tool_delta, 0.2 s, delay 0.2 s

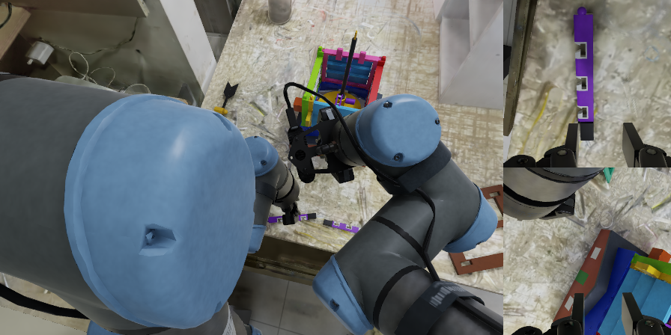R 68 593 295, -16 90 39, -21 -42 88, 27. L 6 807 242, 22 98 -1, -3 2 100, 32. Camera 885, -12 91 40, 99 13 0

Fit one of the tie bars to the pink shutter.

R499496495500502489499 L499495505500503500501
